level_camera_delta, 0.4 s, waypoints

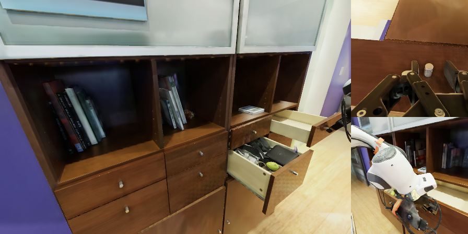R 832 375 702, -13 86 49, -88 13 -46, 42. Camera 309, -2 34 94, 100 6 0

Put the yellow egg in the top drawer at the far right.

R489450458494492496515
